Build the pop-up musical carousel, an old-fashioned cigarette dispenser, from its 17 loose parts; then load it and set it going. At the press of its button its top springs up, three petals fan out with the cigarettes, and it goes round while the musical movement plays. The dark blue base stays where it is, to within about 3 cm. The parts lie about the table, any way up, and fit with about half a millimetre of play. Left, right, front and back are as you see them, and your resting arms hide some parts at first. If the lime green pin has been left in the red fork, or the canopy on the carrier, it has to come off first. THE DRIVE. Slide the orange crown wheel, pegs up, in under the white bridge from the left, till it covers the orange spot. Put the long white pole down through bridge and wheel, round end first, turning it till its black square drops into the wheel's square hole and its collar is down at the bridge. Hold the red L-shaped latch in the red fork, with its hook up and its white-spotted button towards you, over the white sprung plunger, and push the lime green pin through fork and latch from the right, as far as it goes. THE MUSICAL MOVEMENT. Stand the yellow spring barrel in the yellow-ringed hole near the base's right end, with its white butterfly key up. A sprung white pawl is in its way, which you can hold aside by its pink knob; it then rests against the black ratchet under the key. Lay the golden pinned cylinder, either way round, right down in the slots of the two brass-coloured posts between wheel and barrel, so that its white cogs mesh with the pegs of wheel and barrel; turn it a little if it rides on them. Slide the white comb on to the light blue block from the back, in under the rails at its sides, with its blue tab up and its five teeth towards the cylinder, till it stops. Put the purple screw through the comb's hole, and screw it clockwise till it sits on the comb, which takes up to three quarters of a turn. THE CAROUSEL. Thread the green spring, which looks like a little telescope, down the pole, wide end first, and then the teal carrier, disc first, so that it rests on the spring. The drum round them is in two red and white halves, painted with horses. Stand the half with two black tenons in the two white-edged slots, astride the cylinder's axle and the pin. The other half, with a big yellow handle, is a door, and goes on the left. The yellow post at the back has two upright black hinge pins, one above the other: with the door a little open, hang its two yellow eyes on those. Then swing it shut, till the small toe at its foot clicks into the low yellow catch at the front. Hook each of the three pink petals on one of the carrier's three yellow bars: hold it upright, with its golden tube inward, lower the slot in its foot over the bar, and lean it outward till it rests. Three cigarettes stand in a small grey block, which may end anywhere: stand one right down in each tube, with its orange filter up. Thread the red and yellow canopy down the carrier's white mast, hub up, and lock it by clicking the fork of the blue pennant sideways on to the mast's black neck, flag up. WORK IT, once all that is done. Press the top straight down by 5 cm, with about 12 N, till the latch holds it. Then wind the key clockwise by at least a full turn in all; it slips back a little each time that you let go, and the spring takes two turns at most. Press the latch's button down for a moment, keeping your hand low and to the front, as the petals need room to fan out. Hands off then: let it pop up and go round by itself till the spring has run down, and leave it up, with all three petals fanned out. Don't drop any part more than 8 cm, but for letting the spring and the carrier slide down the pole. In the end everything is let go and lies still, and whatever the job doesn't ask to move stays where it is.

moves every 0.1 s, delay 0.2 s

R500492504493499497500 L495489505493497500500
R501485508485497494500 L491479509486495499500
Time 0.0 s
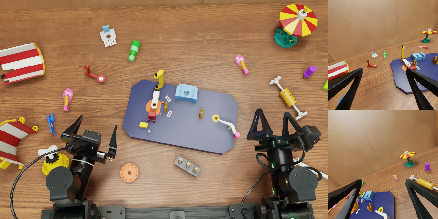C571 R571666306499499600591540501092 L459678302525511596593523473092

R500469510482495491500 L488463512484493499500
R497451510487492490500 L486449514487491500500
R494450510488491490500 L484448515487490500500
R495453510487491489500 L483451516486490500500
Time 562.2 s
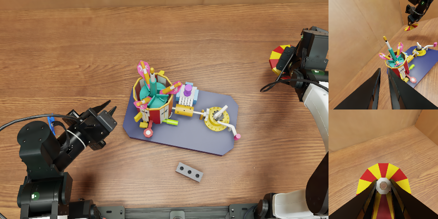C571 R597680354529571565593497462026 L471653305557527578561550438016

R468463498506487499490
R465463496505486499490
R458457495506484499490
R469457500508488499490
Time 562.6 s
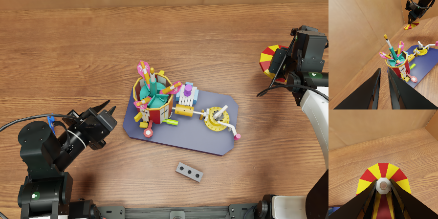C571 R587676350519572566597497475026 L470653305556527578561550439016

R469453501510488499490
R466451500509486499490
R458445499510483500490
R468447503511487500490
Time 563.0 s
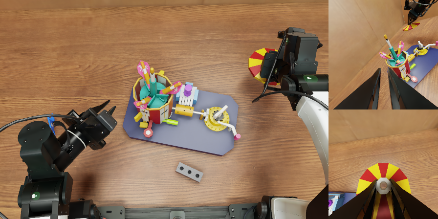C571 R577673347511574566599497488026 L470653305556527578560551439016

R468447502511487500490
R464448499510486500490
R457445497510484501490
R467448500511488501490
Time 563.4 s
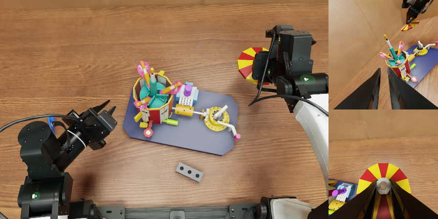C571 R567667345501574567600497501026 L470653305556527578560551439016

R468448499511488501490
R465449496510486501490
R457446494510483502490
R467450497511487502490
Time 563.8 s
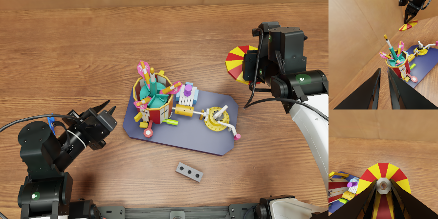C571 R557662343492574567599498514026 L470653305556527578560551439016

R467450496511487502490
R464450493510486502490
R456446492510484503490
R467453496510488503490
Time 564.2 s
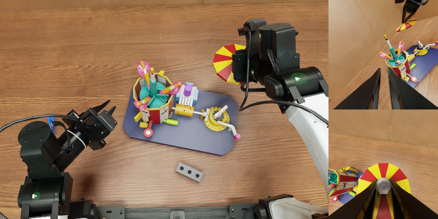C571 R547656341483573566596498527026 L470653305556527578560551439016

R468456495509488503490
R465459493508486502490
R456455492508483502490
R466462495508487502490
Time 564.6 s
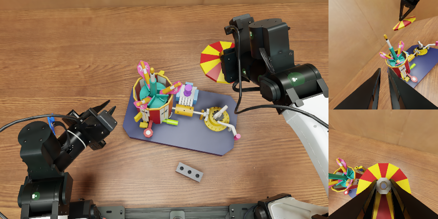C571 R538649338473571565592499539026 L470653305556527578560551439016

R466465495507487502490
R463464493506486502490
R455460491507483503490
R466464493507487504490
